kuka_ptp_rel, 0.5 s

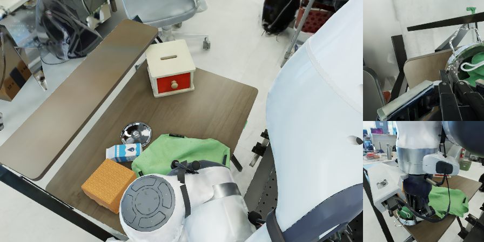R joints 16 29 17 -127 -20 154 145, 445 308 61, 0 0 -100, 99 -10 0, 6. Camera 359 363 730, 30 -46 -84, -84 -54 0

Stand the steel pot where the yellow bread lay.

PTP_REL {A1 -11.28, A2 -10.68, A3 -0.74, A4 -11.95, A5 6.53, A6 2.52, A7 -16.56}
GRIP(0.0)
